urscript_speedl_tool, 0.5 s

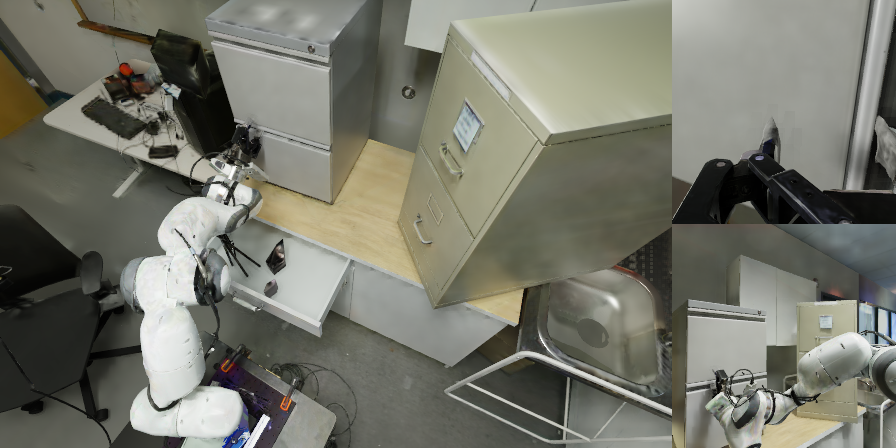R -279 746 950, 35 -44 83, 19 90 40, 68. Camera 1116, 0 82 57, 100 0 0

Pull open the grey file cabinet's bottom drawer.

speedl(in_tool([0.000, -0.032, -0.065, 0.00, 0.00, 0.00]), a=5)
rq_move(38)
